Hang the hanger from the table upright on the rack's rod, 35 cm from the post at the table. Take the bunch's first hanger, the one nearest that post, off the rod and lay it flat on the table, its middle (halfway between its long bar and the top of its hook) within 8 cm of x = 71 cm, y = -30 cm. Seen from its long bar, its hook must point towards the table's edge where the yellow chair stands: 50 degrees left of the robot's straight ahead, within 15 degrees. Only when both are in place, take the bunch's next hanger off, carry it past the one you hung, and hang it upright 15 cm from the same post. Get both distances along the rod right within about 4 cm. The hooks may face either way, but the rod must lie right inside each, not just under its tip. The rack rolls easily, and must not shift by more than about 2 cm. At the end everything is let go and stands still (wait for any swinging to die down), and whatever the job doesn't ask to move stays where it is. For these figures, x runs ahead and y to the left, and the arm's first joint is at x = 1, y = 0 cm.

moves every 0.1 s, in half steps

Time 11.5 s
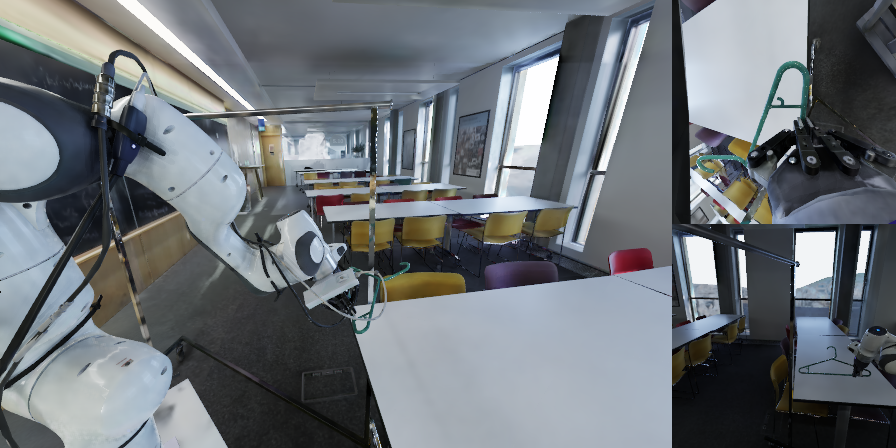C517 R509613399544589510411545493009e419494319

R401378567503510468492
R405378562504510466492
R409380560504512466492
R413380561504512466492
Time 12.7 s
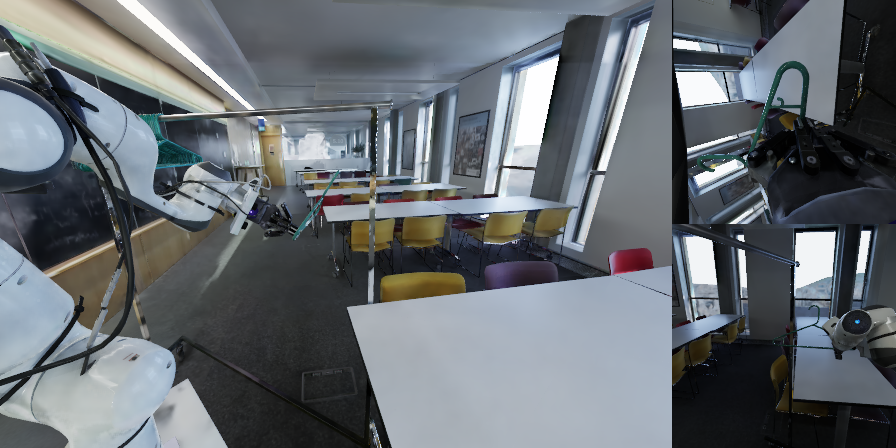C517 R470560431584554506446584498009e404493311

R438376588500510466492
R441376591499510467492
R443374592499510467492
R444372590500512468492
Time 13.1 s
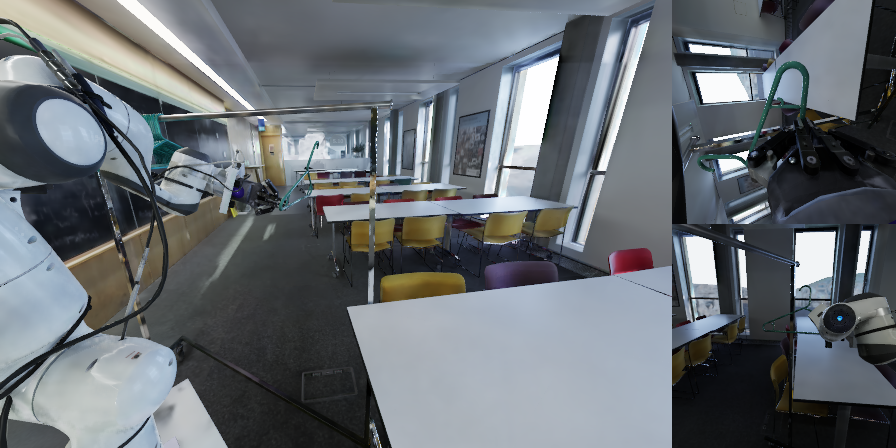C517 R460540441593537504463593499009e403493321

R445370588499512467492
R445370588497510469492
R448370588495510469492
R446370587494510471492
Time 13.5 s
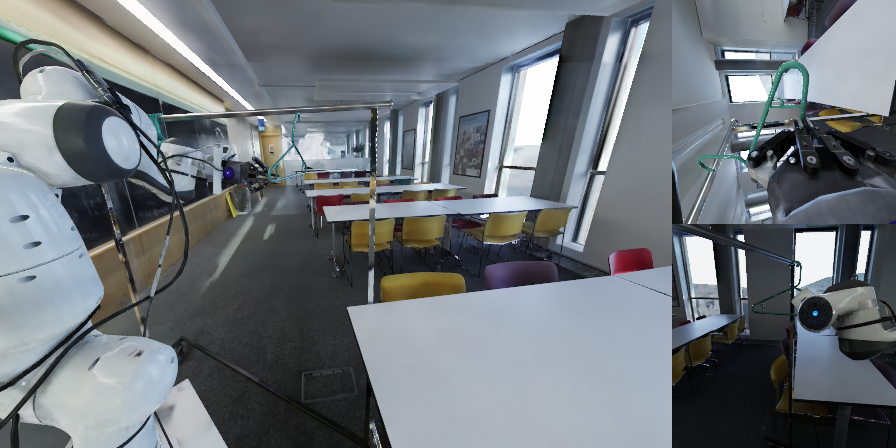C517 R452520453598518502482598501009e402495333

R447368585494510471492
R451388576493510475492
R458408566494510481492
R473448545494510491492
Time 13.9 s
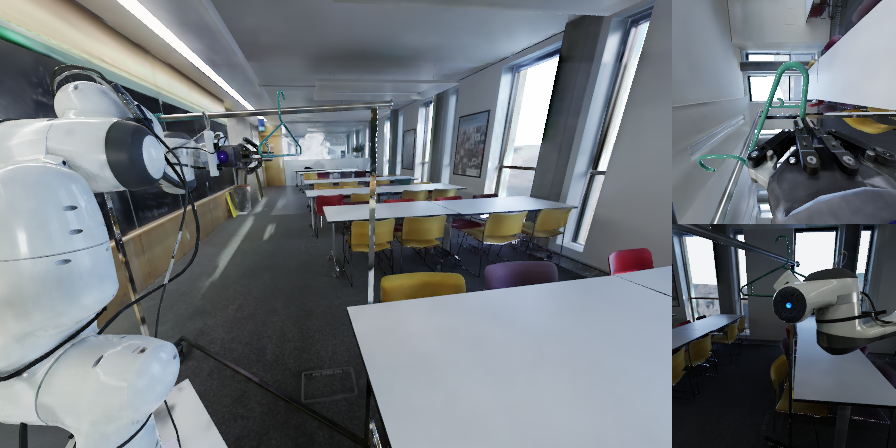C517 R445500464600501500499600501009e401499347

R483476527495508497492
R490492515494506501492
R491498506494506501492
R492498501496504502492
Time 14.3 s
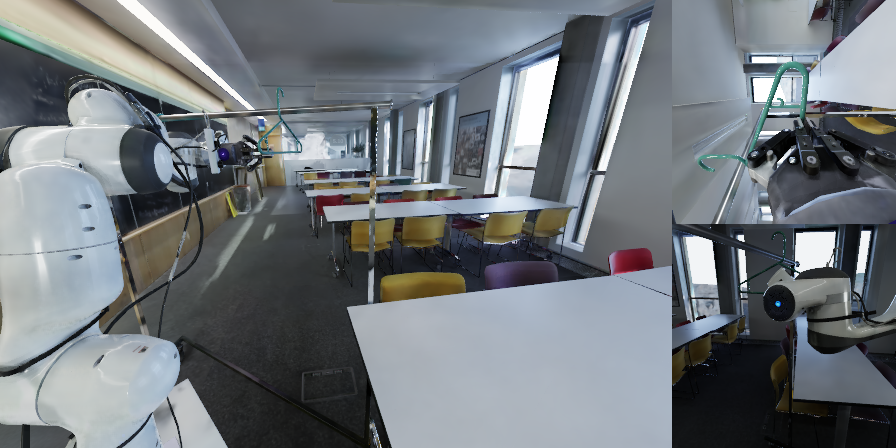C517 R445498466600499498501600501009e401500351

R490498500496504502492
R492498501
R493500503
hold
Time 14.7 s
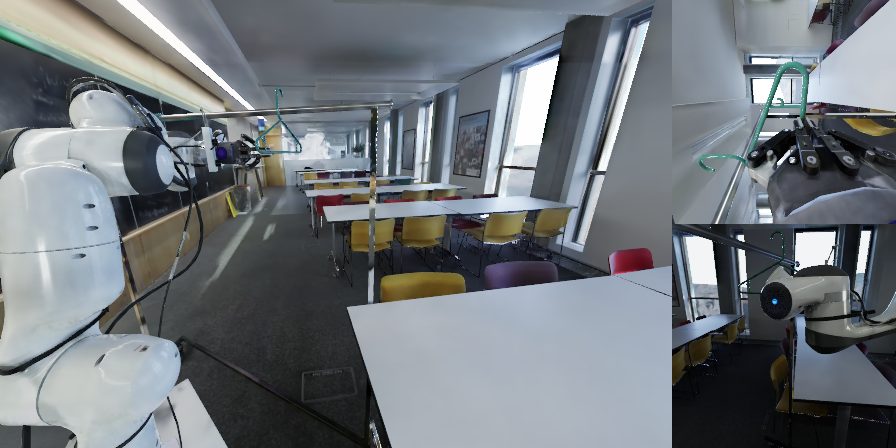C517 R443497466600500497500600499009e400501352

R503502502
R506502499
R504502498
hold
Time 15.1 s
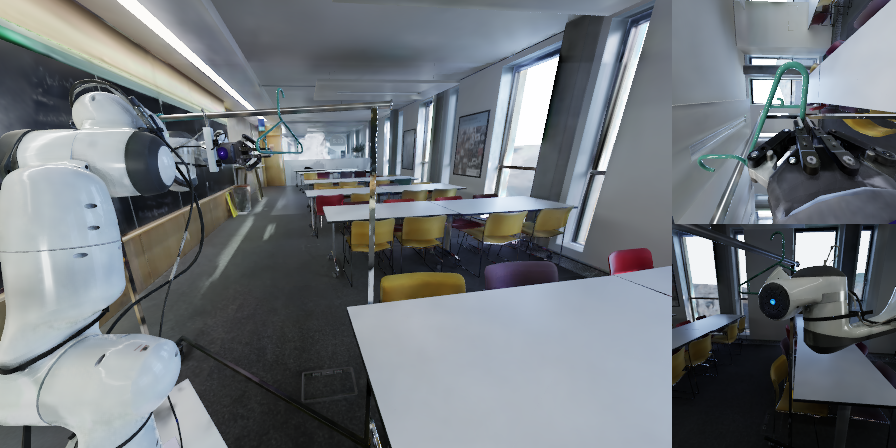C517 R444498467600500496500600499009e400501353

hold
hold
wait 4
R504500512
R506502526
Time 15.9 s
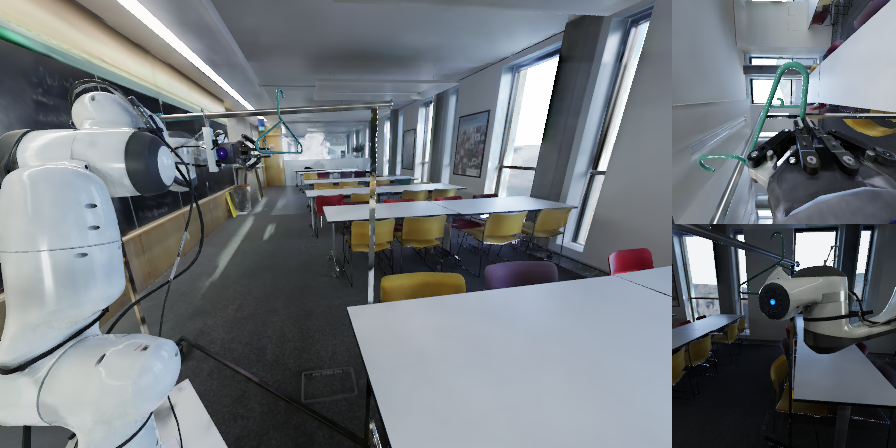C517 R444497467600500496500600499009e400502354

R508502552499498502492
R511502579
R510506593498496499492
R511510599
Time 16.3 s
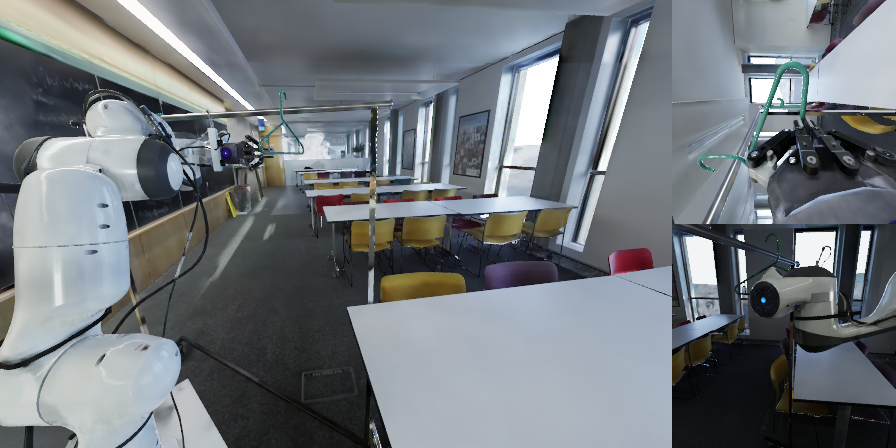C517 R445498473600501497499600499009e400505359

R509510577
R508518562501496498492
R505522548
R503516537
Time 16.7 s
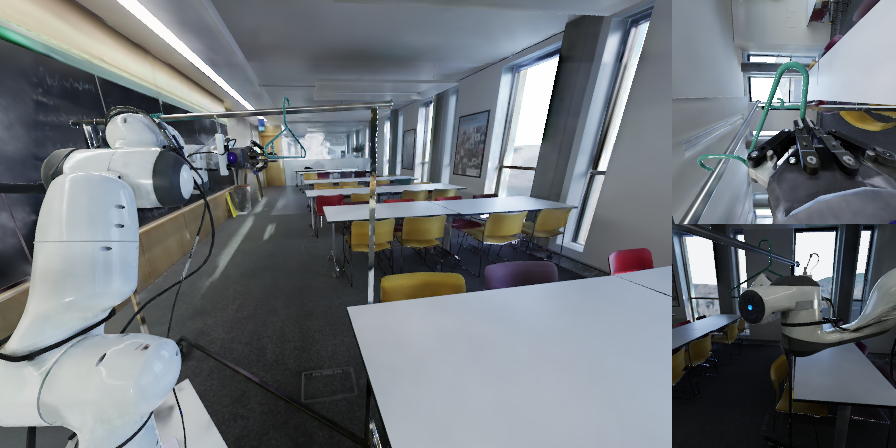C517 R446502480600501497499600498009e400509366

R502516528504496498492
R502518526505496496492
R501518523507496497492
R502520521507496497492
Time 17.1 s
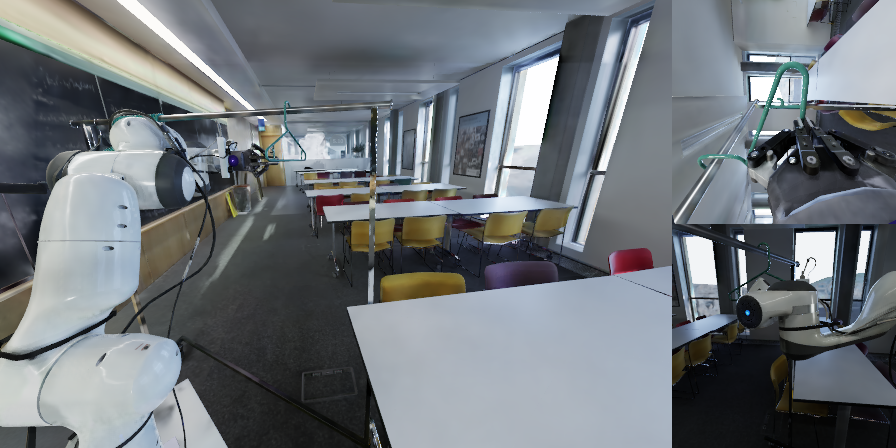C517 R446505481600501497499600497009e400510367

R503520520507496497492
R503520517507496497492
R503518517507496497492
R502518514507496497492
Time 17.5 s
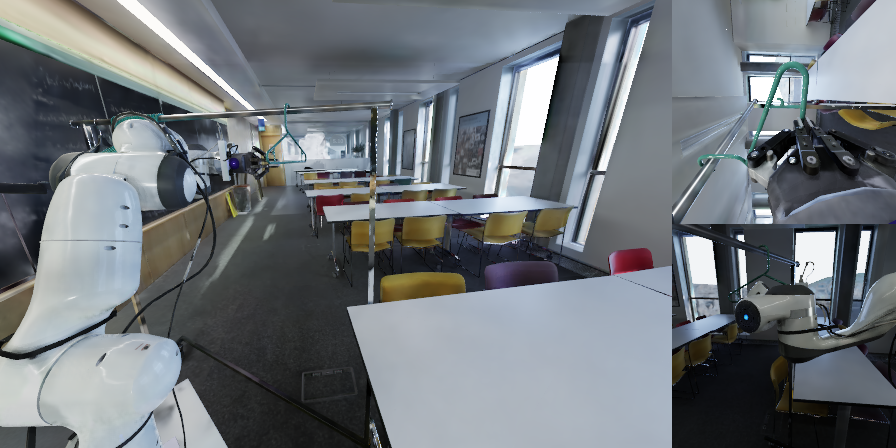C517 R446507482600501497499600498009e400510368

R502516514507496497492
R504514512507496497492
R502512511507496497492
R502510511505496496492
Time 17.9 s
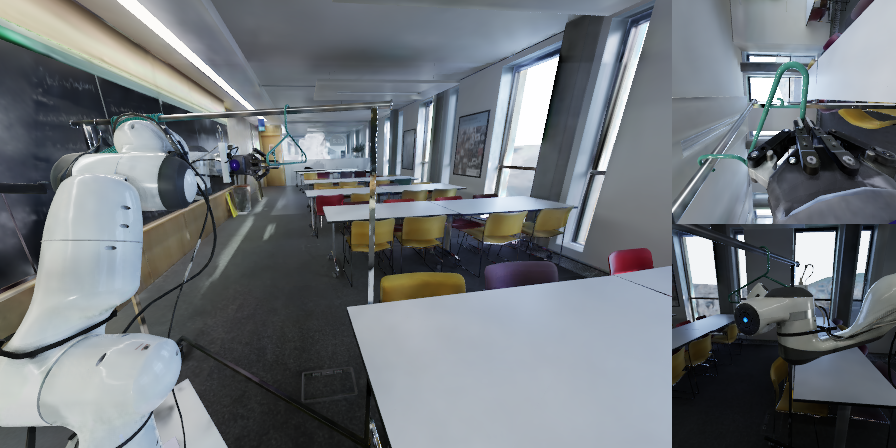C517 R446508483600501497499600499009e400511368

R502508511504496498492
R502506511504496498492
R503506510504496498492
R503504510504496498492
R503504510504496498492
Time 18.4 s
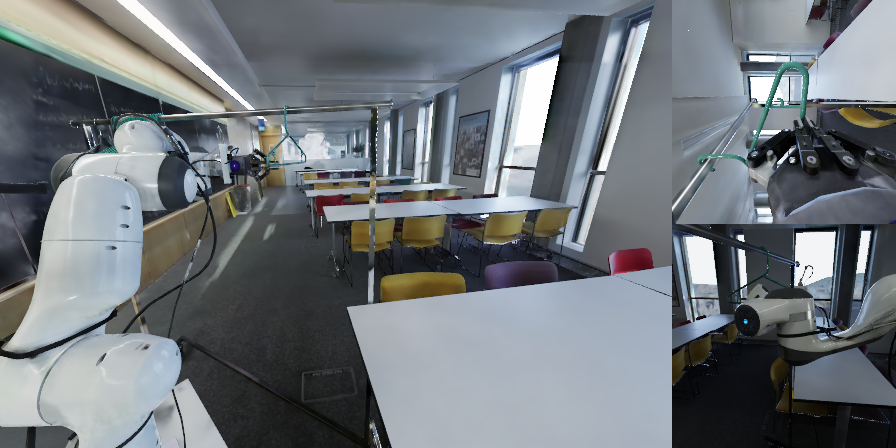C517 R446509483600501498499600499009e400511368

R503502507
hold
hold
hold
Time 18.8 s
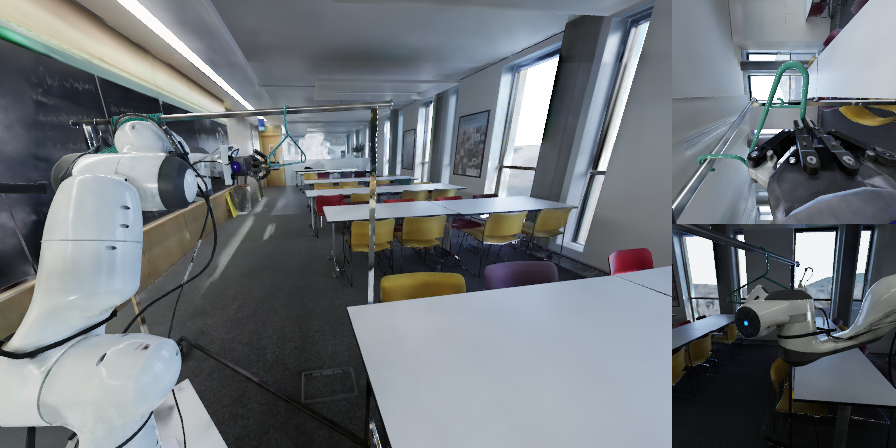C517 R446510484600500499500600501008e400511368

hold
hold
hold
hold
R501498498500500500533
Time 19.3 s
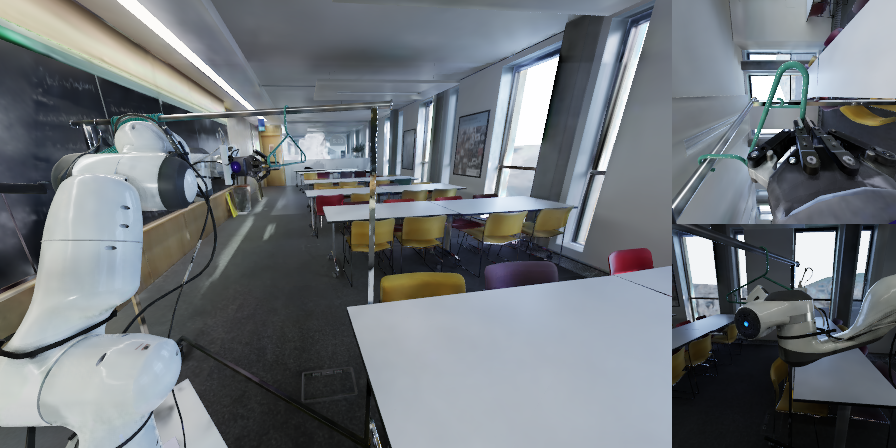C517 R446509484600500499500600501009e400511368

R500500497500500500533
R500500497500500500532
R500500497500500500523
R500500497500500500513
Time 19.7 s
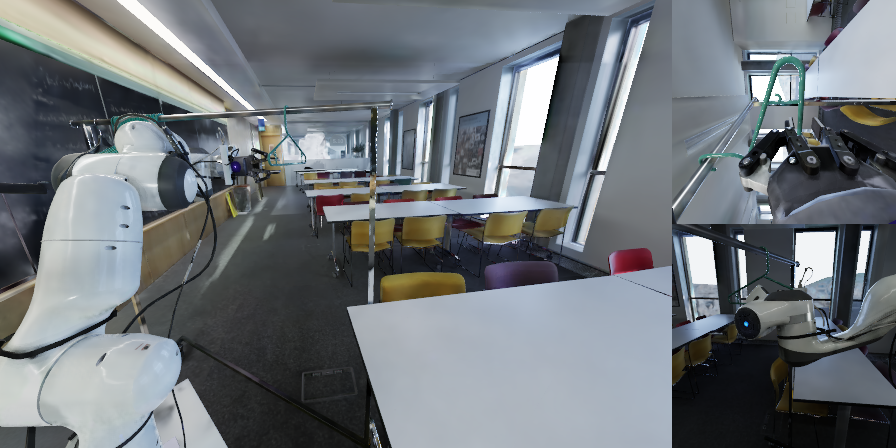C517 R446509484600500499500600501040e400511368

hold
hold
hold
R486502500
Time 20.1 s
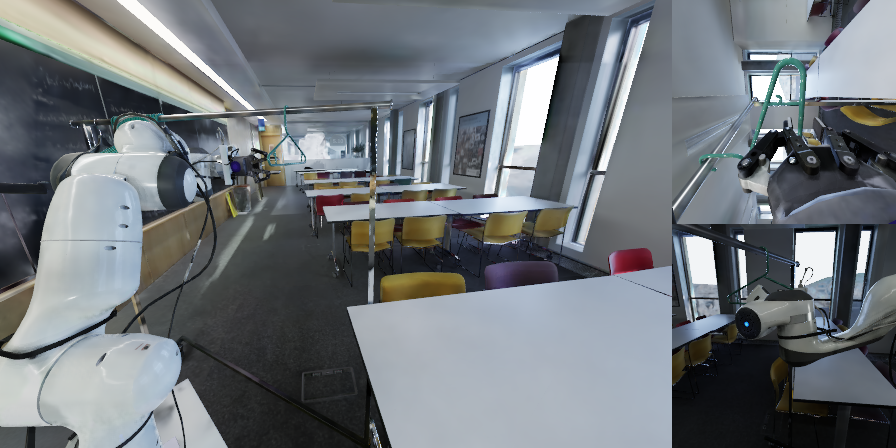C517 R446509484600500499501600501041e400511368

R468502500
R434514503504498512500
R406528502507498522500
R391550502513498541500
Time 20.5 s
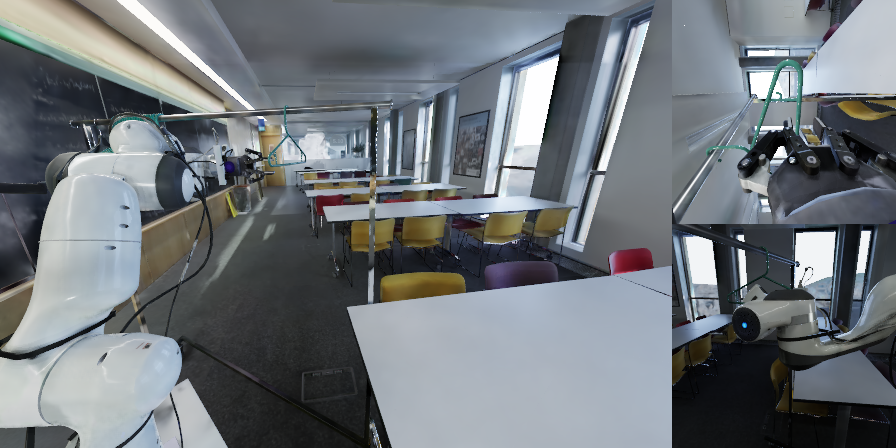C517 R438510485600503503497600502041e398510368

R391572502516500558500
R398586506517500566500
R405592509518500571500
R408596513517500573500
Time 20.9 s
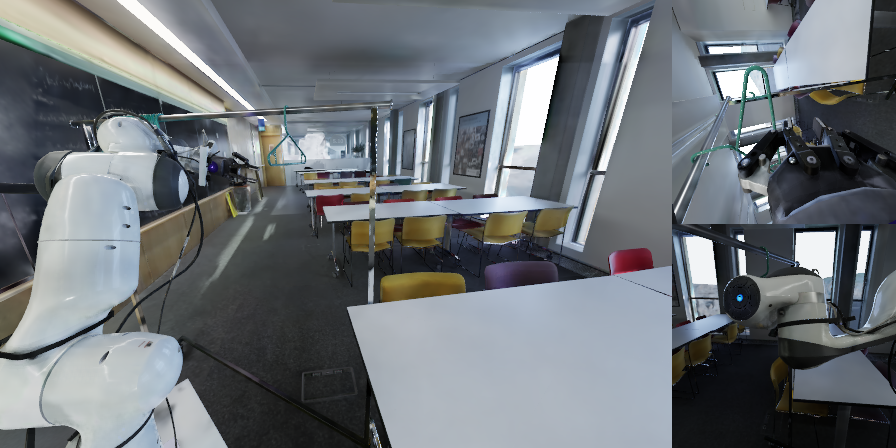C517 R423520484595530508469594511041e396510367

R406596519517498573500
R405596524517496573500
R407594525517494573500
R407588520517494573500
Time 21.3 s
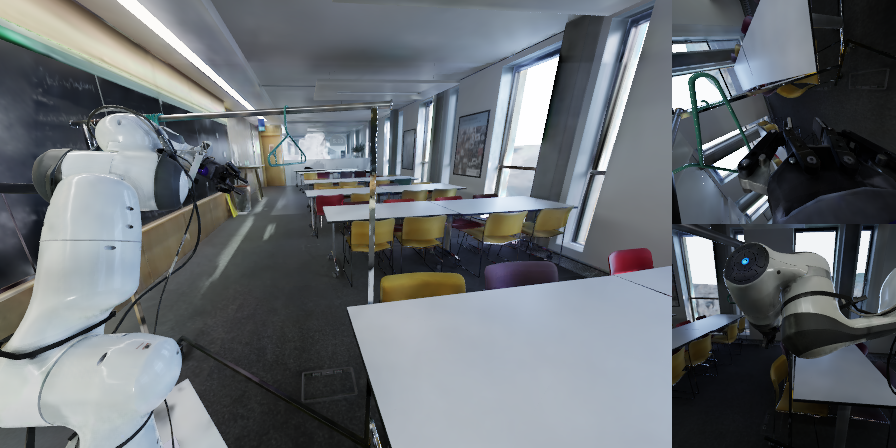C517 R410531486582556514443580516041e396510367

R407578518517494573500
R407564510515494572500
R405554506514494571500
R404542504512494570500
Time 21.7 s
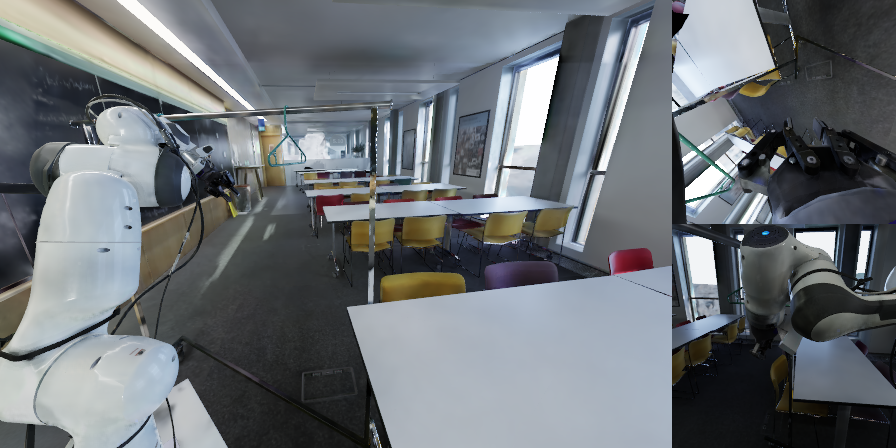C517 R394542490553581525415550519041e400507363

R404534504512494570500
R405524506510494569500
R405518506510496569500
R405508506508496569500
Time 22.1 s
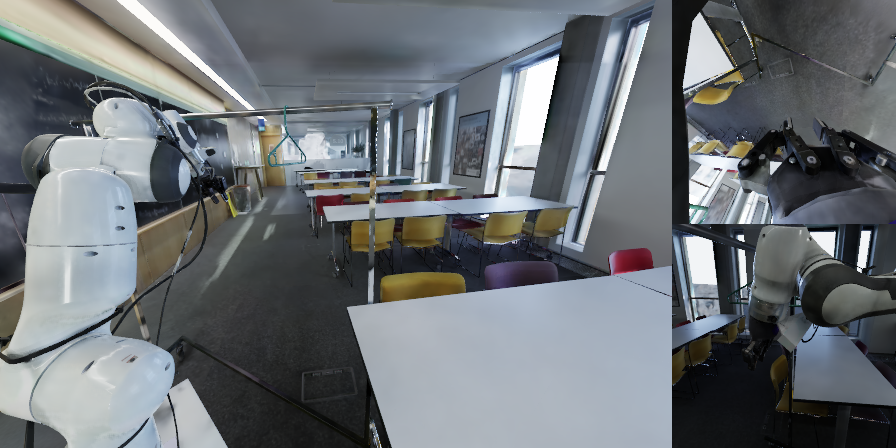C517 R379545492522592532403517518041e403504359

R404500508508494569500
R404490511508492569500
R406484512508490569500
R408476513508488569500
